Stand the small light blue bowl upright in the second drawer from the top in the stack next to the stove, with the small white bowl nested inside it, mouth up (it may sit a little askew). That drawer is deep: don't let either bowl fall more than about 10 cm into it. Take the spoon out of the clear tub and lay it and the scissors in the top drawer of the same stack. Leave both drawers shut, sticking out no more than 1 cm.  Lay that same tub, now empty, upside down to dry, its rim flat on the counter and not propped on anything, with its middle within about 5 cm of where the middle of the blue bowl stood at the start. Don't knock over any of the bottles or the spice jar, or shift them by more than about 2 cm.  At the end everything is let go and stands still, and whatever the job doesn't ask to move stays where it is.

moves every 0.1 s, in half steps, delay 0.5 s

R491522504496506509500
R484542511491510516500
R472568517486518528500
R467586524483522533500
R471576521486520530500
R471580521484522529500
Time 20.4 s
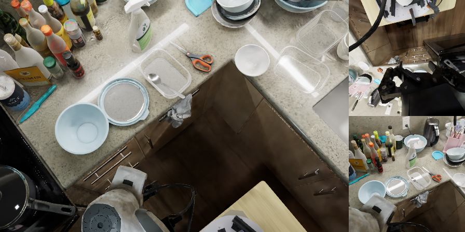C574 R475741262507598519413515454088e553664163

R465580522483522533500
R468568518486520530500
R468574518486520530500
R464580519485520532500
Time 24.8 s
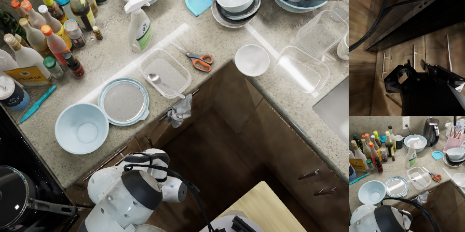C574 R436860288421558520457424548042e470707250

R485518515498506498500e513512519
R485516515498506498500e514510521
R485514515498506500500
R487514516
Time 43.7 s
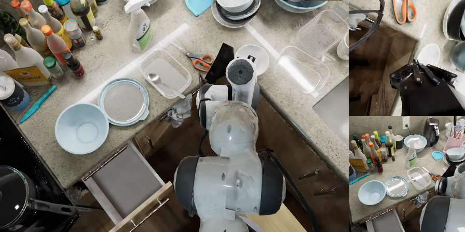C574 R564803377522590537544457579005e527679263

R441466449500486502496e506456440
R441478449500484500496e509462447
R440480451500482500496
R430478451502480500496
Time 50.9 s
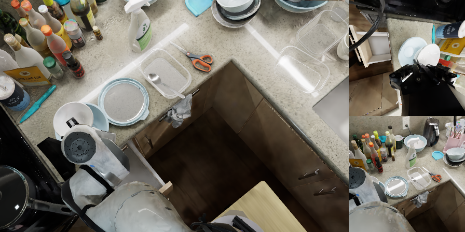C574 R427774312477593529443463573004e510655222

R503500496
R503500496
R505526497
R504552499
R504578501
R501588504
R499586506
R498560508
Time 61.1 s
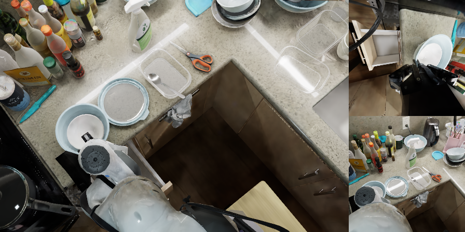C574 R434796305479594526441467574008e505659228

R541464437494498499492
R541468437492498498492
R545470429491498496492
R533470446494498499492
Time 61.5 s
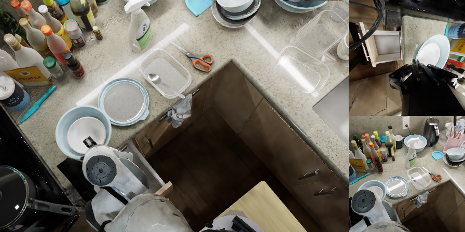C574 R439784298478593528442464573008e514654218

R534476444494498499492
R538486440492498498492
R544496433489498496492
R533494449492498498492
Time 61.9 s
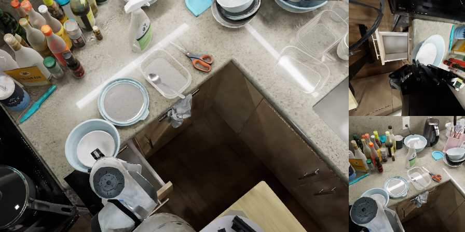C574 R447782288481595524440469574008e523651208

R530504453492498498492
R530514453491498496492
R533526447489500496492
R522518462493500496492
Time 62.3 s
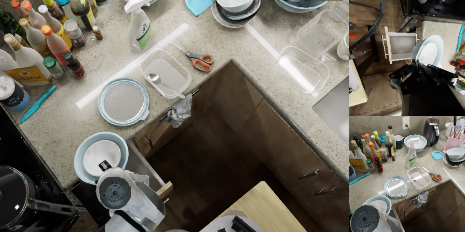C574 R454782278484597519439475575008e530650202

R516530471492500498492
R509542477494500499492
R509558477492500498492
R498548489
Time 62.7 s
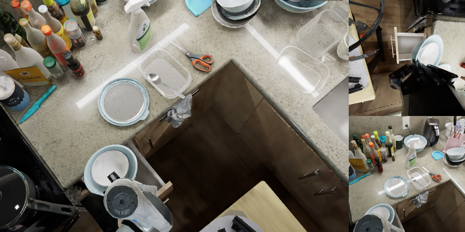C574 R461787269488598514438481576008e534651198

R487562502
R479572514
R476586520499500504492
R478574520
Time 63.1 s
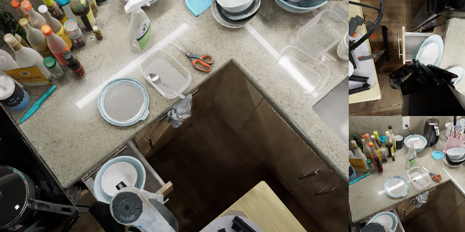C574 R467793262492599509437488577008e534651198

R479582522
R476586528500500500492
R471594531
R470578529
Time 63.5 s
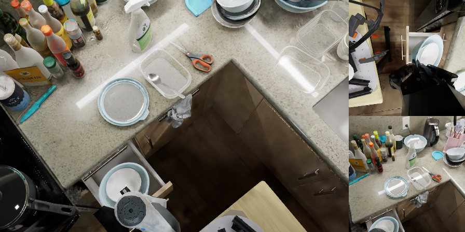C574 R469802259493600507437490577008e527651205

R472586529
R474592529500500502492
R473602531
R476586530
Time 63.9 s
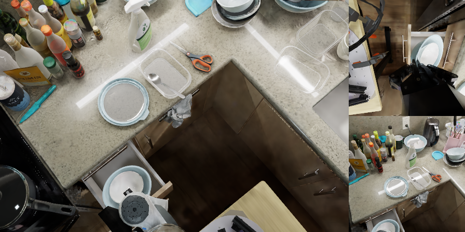C574 R470813258494600505437492577008e514653215

R467590534
R460594539
R454600546505500505492
R459582541505500505492
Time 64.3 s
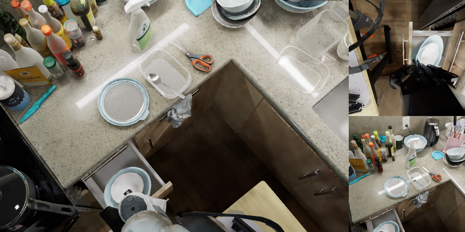C574 R469824258495600505437493577008e502660226

R458586547505500505492
R455588552507498505492
R451592560509498508492
R457576553509498506493
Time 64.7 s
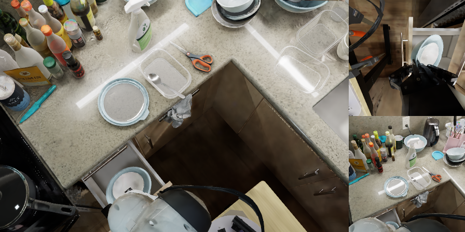C574 R468834260496600504437494577008e493668236

R456578554507498505492
R452580558509498506492
R444584564509498508492
R452570556509498506492
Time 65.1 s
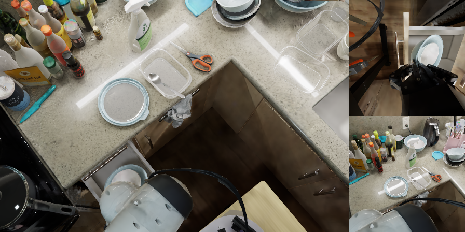C574 R463846265494600506437492577008e485680245

R452572558509498506492
R449574559509498506493
R442580566509498508492
R452566556509498506492
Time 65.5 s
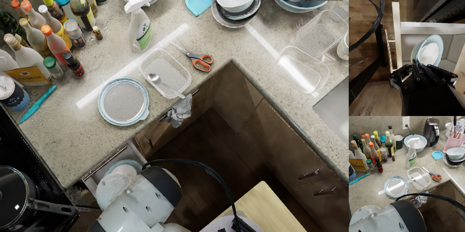C574 R459855271493599508437490577008e480690250

R454574554509498506492
R457582553509498506492
R452590556509498506492
R458578545509498506492
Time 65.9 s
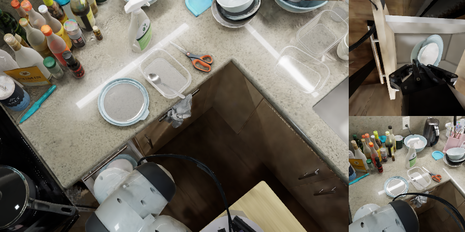C574 R454864277491599510438487577008e477699254

R463584542509498506492
R469582534507498505492
R469580533507498507493
R474568527507500505493
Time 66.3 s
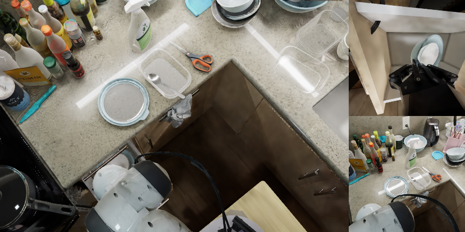C574 R449872284490599513438484577008e474708256

R479562522507500505492
R484556517505500505492
R487550514505500505492
R488540510505500505493
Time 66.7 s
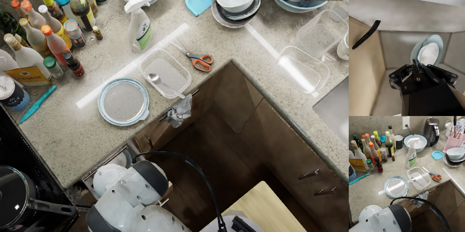C574 R445881289489598515438482576008e472718258

R490534508505500505492
R493536505
R495540503
R498546502
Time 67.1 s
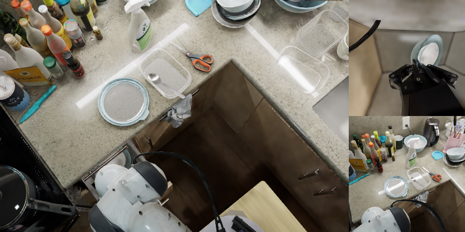C574 R443889291488598515438480576008e472726258

R498550500
R500548498
R501544496500500500514
R503540496500500500514
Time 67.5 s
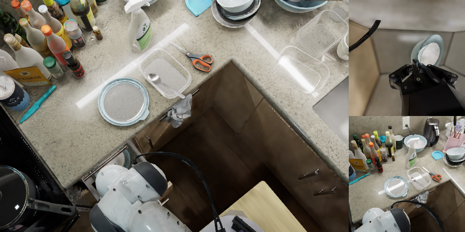C574 R442890292487598517438478575008e472729259

R503536496500500500514
R501532496500500500505
R501526496
R498522498
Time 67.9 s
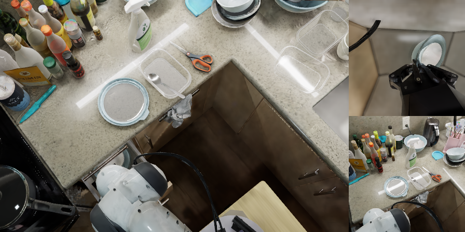C574 R442892292486597517438478575008e472731259

R498514500
R498506502
hold
R498496502
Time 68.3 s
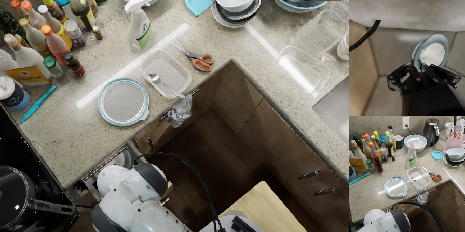C574 R442894292486598517438478575022e472733259

R500494500
R500496498
R502496498
R502496498
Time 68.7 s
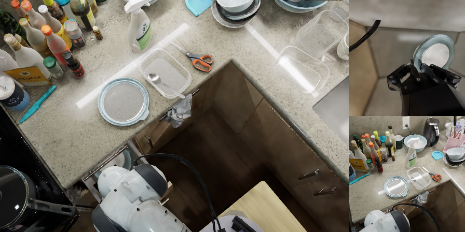C574 R442897292486598517437478575022e471736258

R502496498
R503496496
R503496496
R503496496
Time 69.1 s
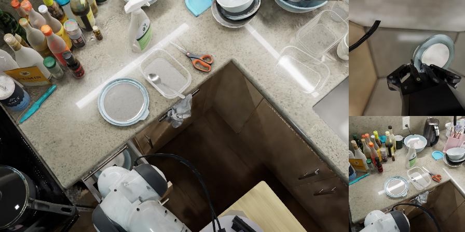C574 R442897292486597517438478575022e471736258

R503496496
R503496496
R502496498
R502496498
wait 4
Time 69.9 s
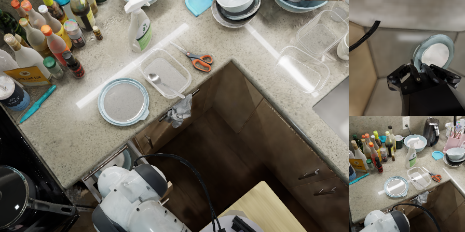C574 R442897292486597518438477575022e471736258

hold
hold
hold
R503472495
R506442491
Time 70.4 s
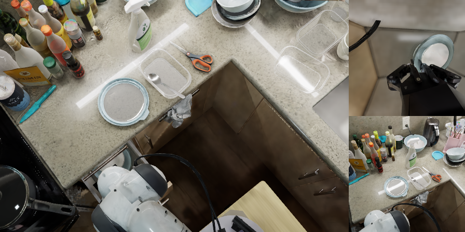C574 R442896292486597518438477575022e471735258

R516400479498500500500
R525368468495500497500
R536348454491500494500
R544338442489500492500
R554340425484500489500
R560348412480500486500
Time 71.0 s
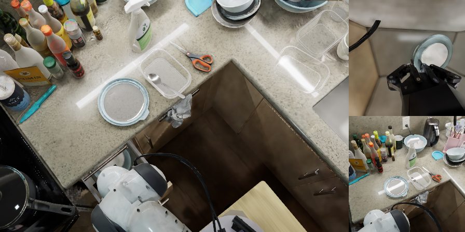C574 R442893291486597518438478575022e471731258

R567360399477500483500
R571370390475500481500
R564394395477500483500
R556414403480500486500
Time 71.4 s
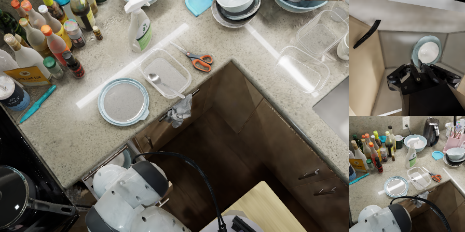C574 R446875287488598516438480576022e473713256

R550432412484500489500
R533454437489500492500
R531468439491500494500
R529480436493500496500
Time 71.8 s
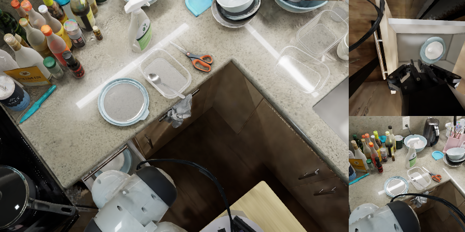C574 R456857274496600506437493577022e478691250

R535486427493500496500
R523490445
R521498447498502500500
R521506447500502502500
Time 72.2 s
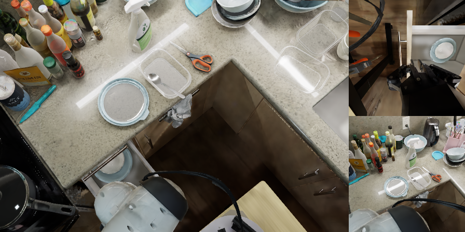C574 R465848261503600498436503577022e483679243

R524514440500502502500
R516542450
R507572467
R497586485
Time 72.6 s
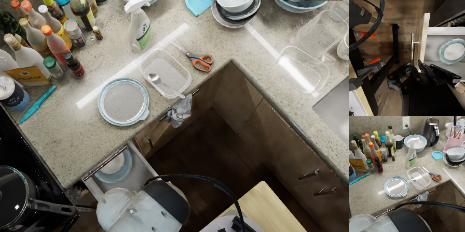C574 R473846250507600493436510577022e484677241

R491604494505500505500
R482618500505500505500
R478608506505500505500e455632560
R476598509505500505500e465620550
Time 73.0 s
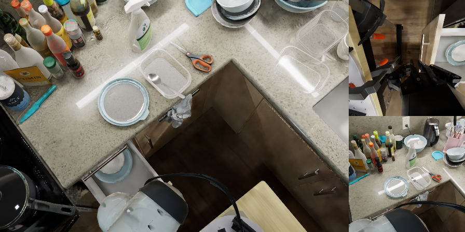C574 R479847241508599492437511577022e483678241

R475586511505500507500
R464562527504498509500
R455544542506498509500
R446530554506498509500
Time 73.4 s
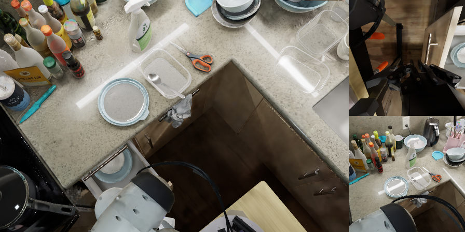C574 R481857238507599493437510577022e476690247

R443520562508498510500
R441518570510498510500
R440518576512498511500
R424520593516500513500
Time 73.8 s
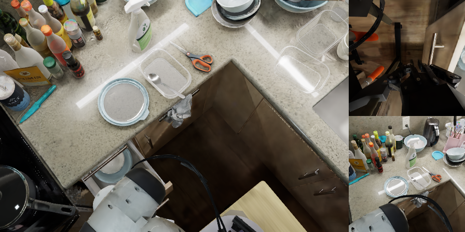C574 R480866238506600495437508577022e472701250

R411522609519500516500
R408522614521498518500
R405524618523498519500
R405526618523498519500
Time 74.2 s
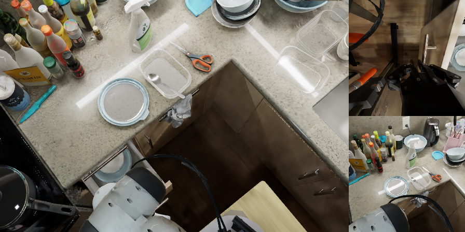C574 R475868243503600497437504577022e472702251

R410526613523498519500
R410528611523498519500
R412528611523498519500
R415528607523496519500
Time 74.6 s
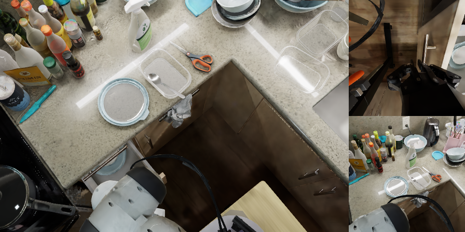C574 R468868252498600503437497578022e472703251

R413530607523496517500
R413530609523496517500e489564514
R421530600519498516500
R426528593518496514500
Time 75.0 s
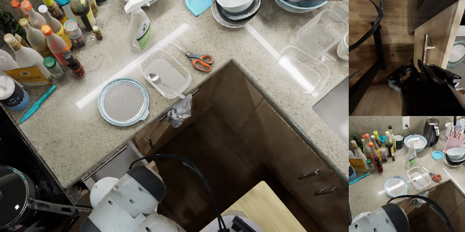C574 R458869264491599511438486577022e472705252

R434526585516496511500
R440524576514496511500
R451522564513496509500
R456522556513496509500e491542504
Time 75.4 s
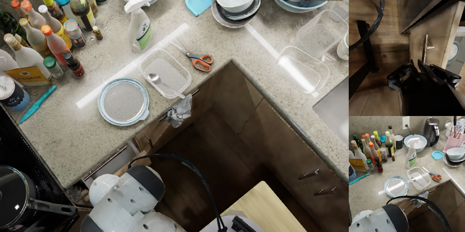C574 R448870275485597519440476576022e471709253

R461520551511496506500
R464518546509498506500
R465518544509500506500
R463516542509500506500
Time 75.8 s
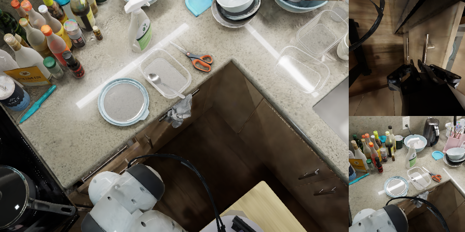C574 R441871284481595523441470575022e471712254

R463514542507500505500
R463512542507500505500
R466512538507500505500
R471512533505500505500
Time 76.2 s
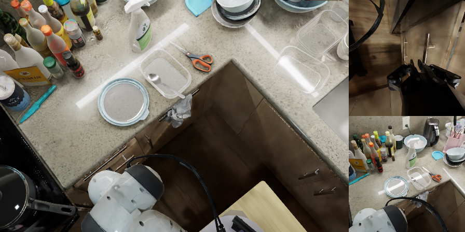C574 R439871288479594525440467573022e470714254

R474512529505500505500
R476512526505500503500
R477512524
R479512524
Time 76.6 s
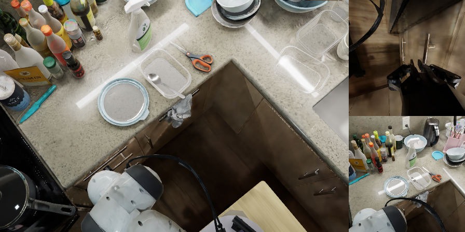C574 R437872290478594527440466572022e470716254

R479510522
R482506519
R484500517
R487494516
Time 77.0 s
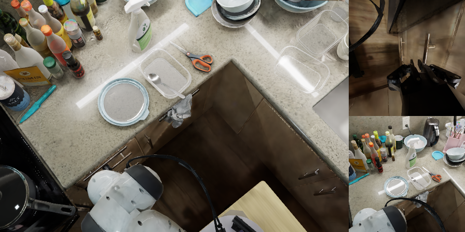C574 R436872291478594527440465572022e470716254

R487492516
R489490516
R489490516
R489490516
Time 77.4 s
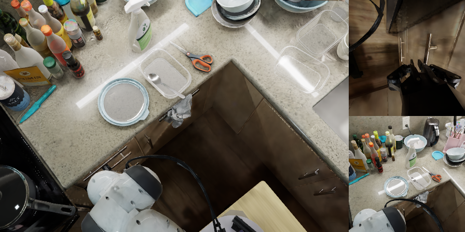C574 R435874292478593528440465572022e469718254

R489490516
R489490516
R489490516
R489490516
R507474497496502497500
R527458479489502492500
R557432452479502484500
R584408425470500476500
R599374414462500474500
R589394420467500479500
R589378420465500481500
R577366430464498485500
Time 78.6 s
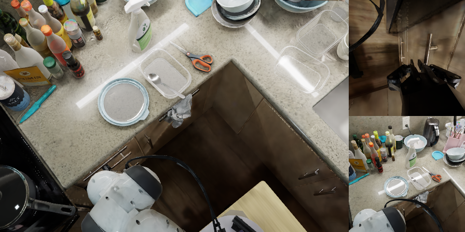C574 R435874292478594527440466572022e469717254

R568346438462496488500
R555374450469494492500
R554364456469492494500
R554360454469492494500
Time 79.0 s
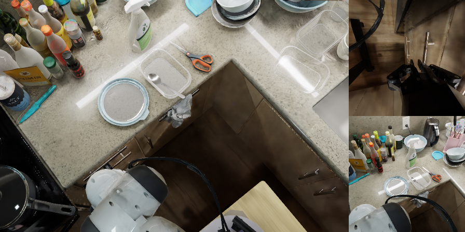C574 R442862288487598517439479576022e474700252

R550348453465492493500
R551334457464492495500
R551330461469492500500
R548334463472492507500
